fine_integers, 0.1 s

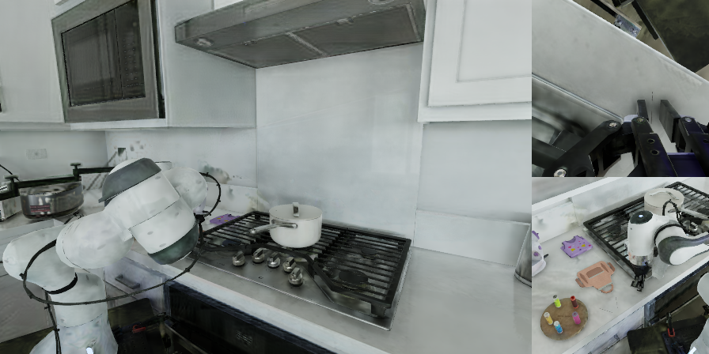R 205 -272 14, -1 0 -100, 61 80 0, 16. Camera -811 -56 465, 82 -54 -17, -55 -84 -1
20493,-27175,1421,-10023,-29681,9,1625

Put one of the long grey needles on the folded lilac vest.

20939,-27197,1010,-10301,-29607,1,1611
